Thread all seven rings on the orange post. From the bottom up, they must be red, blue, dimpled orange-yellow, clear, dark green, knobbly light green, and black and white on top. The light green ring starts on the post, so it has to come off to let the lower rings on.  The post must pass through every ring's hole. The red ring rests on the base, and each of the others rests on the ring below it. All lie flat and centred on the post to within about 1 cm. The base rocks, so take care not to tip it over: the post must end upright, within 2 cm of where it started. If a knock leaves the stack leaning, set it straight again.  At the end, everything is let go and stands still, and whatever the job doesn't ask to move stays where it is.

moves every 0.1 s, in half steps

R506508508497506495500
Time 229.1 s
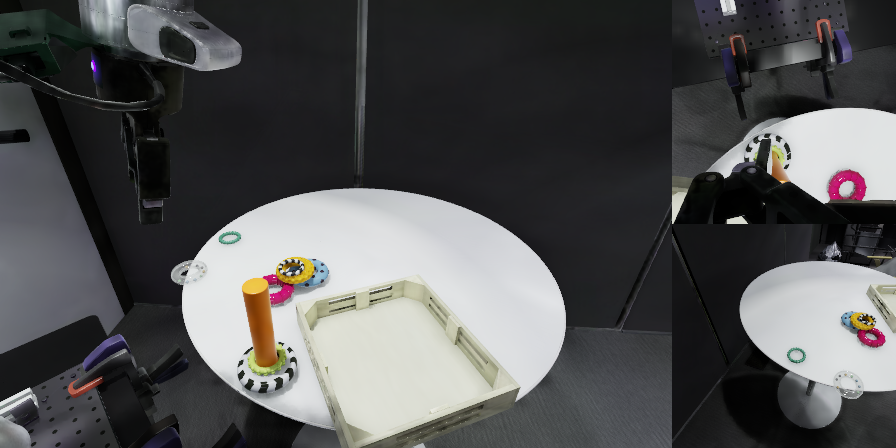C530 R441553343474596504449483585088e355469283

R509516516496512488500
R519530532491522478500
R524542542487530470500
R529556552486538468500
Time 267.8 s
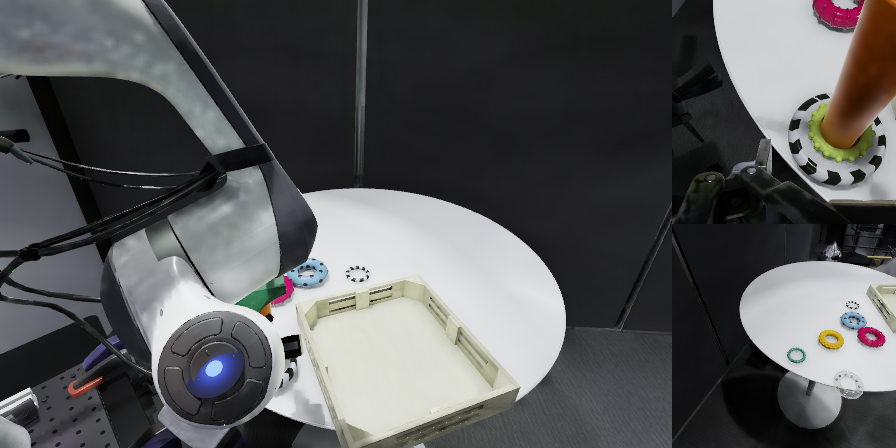C530 R464617345483573566597500525088e413468311

R513508494
R509506497
R504504499
hold
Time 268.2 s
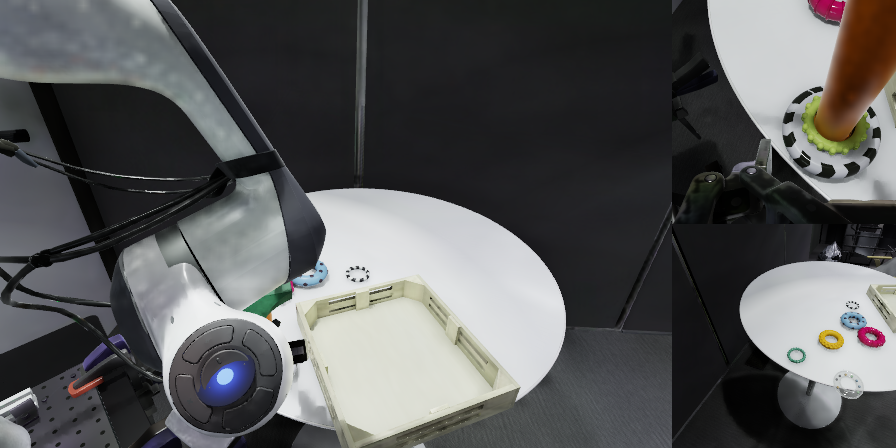C530 R466619344483574565597500524088e415469311

hold
R496496501
R496496501
R496496501
R496496501
R496496501
R496496501
R496496501
R496496501
R496496501
R497496501
R497496501
R497496501
R497496501
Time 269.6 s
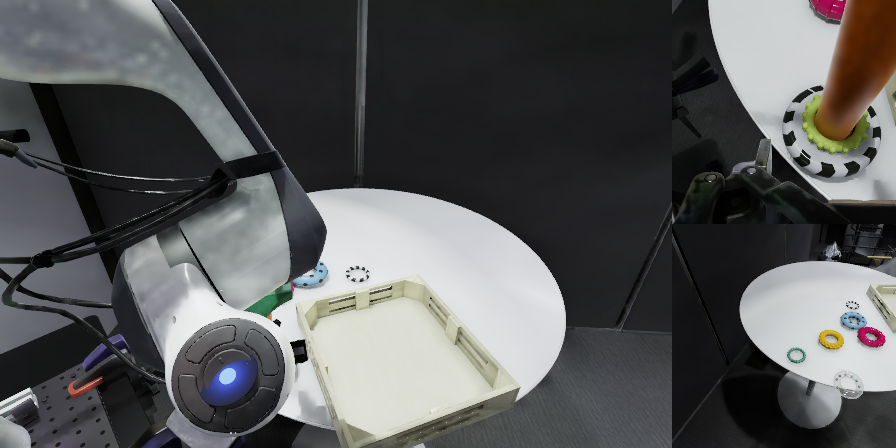C530 R466619344483574565597500525088e415469311

R497496501
hold
hold
hold
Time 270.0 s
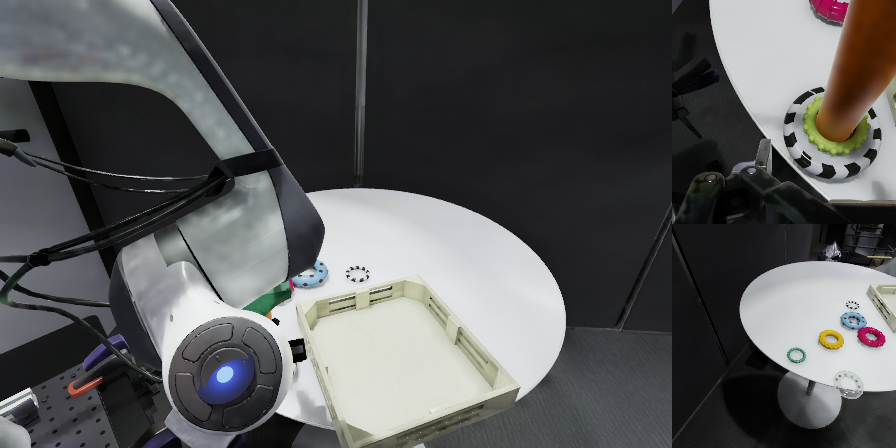C530 R466618345483574565597500525088e414469311

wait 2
R500492500501508503500
R503484499501514503500
R511486491502524501500
R519488487502528501500
R522494484503528499500
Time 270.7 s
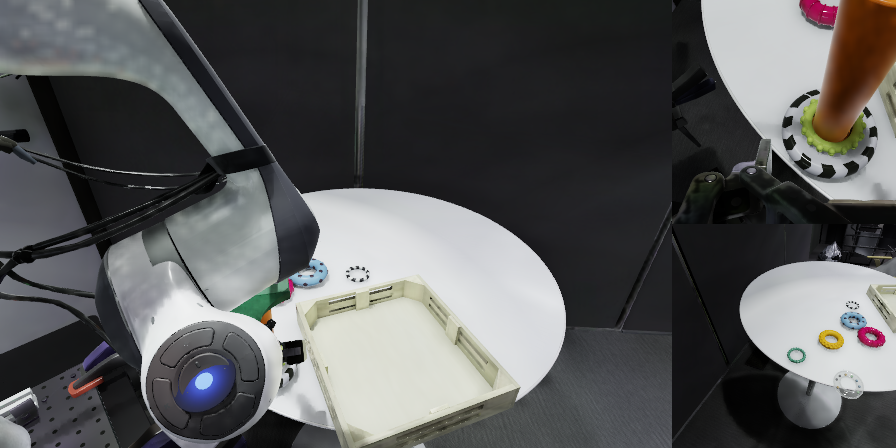C530 R466616344487573567598501518088e413468310

R520504484501524498500
R520512485498520499500
R519518487498518499500
R513518487496514499500
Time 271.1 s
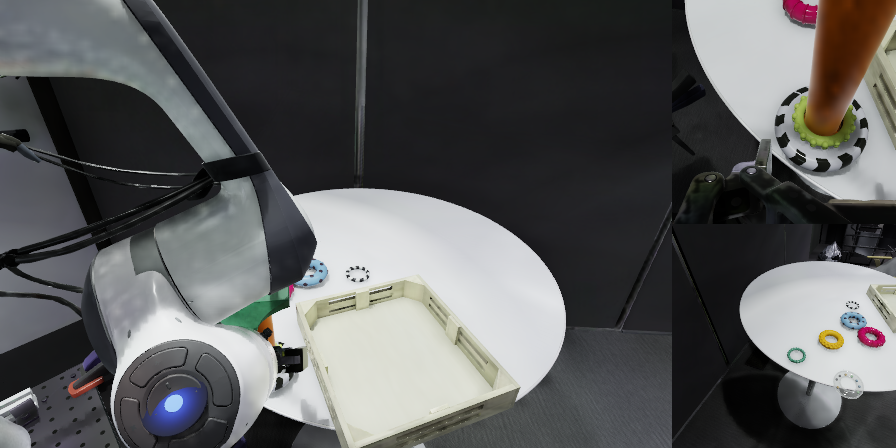C530 R467616343492572569599501511088e412468310

R506516487496510499500
R504516489496508499500
R506514489497506497500
R510512491497506497500
